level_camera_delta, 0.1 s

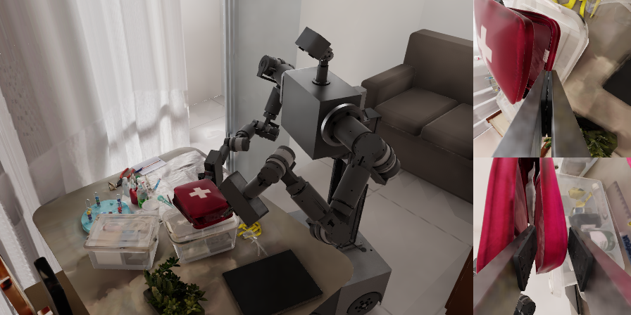R -125 994 1223, -29 11 -95, 4 99 10, 28. L -29 905 1001, -41 83 39, 61 56 -56, 0. Camera 1120, 0 56 83, 100 0 0

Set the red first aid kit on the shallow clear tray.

R500491501500500500472 L500500497500500500500
